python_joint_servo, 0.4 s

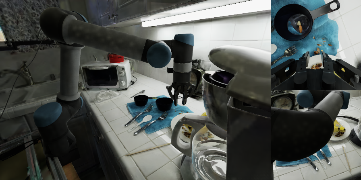R joints -222 -72 89 -108 -90 -102, 542 -304 84, -1 1 -100, 87 -50 -1, 30. Camera 68 -681 402, 48 79 -39, 83 -55 -8
arm.servo_j([-3.871, -1.248, 1.561, -1.880, -1.570, -1.781])
arm.gripper.move(0.030)

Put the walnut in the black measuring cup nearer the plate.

arm.servo_j([-3.871, -1.224, 1.593, -1.936, -1.571, -1.779])
